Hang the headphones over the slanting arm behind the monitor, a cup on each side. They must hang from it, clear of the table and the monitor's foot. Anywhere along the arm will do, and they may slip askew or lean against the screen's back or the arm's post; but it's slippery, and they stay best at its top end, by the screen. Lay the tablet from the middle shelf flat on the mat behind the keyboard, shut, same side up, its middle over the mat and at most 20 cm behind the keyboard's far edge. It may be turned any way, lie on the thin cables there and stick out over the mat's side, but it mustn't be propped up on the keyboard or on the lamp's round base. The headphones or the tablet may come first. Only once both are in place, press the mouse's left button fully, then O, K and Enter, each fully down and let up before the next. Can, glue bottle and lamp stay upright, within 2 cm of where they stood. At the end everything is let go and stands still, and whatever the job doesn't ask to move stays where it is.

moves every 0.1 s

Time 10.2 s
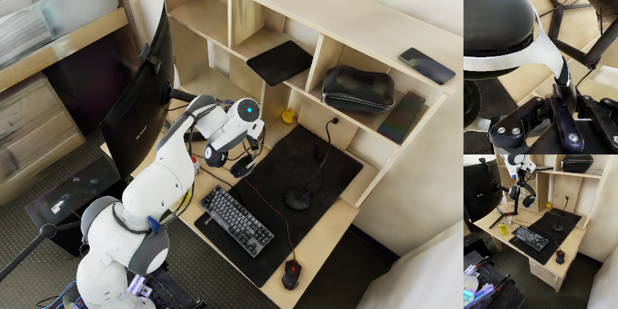C556 R492741443480583553470444577019e437680311

R462454503518489509490
R463457505518489509490
R466462507519489509490
R468466509519490508490
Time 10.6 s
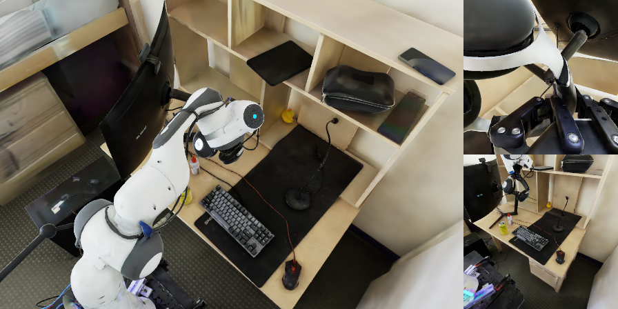C556 R480726448462566565468425558019e434679308

R470470512519490507490
R471474514519490507490
R472478517520491506490
R474483520520491506490
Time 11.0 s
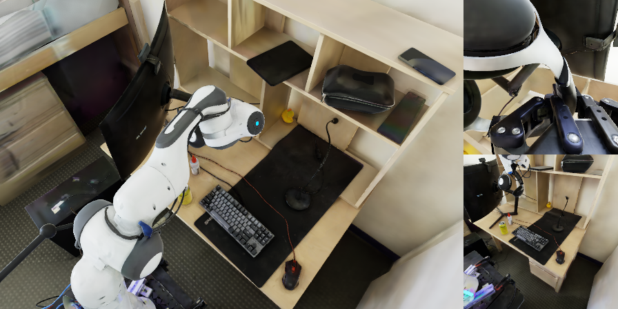C556 R470716453449547572468412535019e435679308

R477489523521491506490
R478493525521491506490
R480495527521491506490
R482495529522491506490
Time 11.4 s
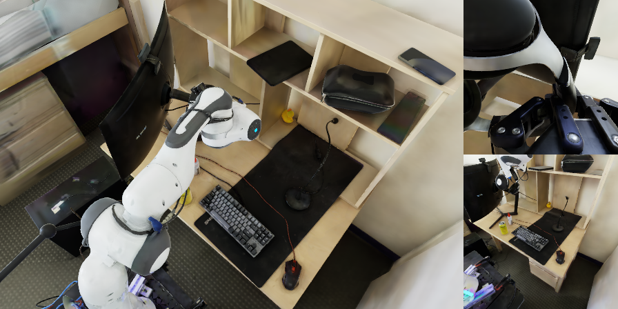C556 R460713461438527574470405509019e438681311

R483493531522491506490
R483492533523490506490
R483491534523490506490
R482490536523490507490
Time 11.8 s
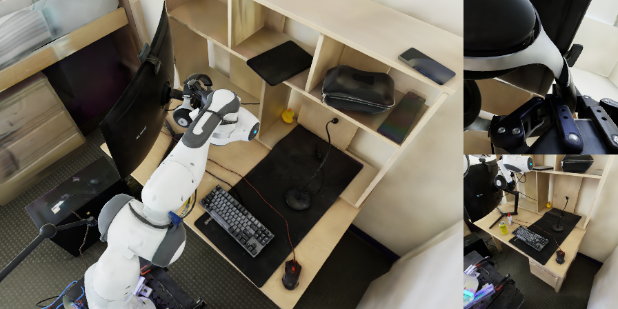C556 R453710469429507570474405483019e446688317

R482490537523490507490
R482490537523490507490
R484490535522490507490
R487490532520492507490
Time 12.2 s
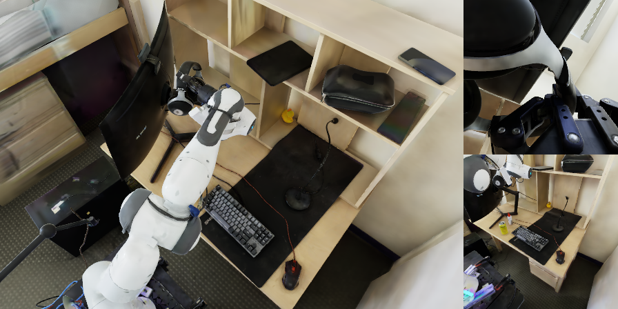C556 R445708478422488561482411459019e453698327

R492490528517493507490
R498492520511496505490
R499492517509496504490
R499492514507497503490
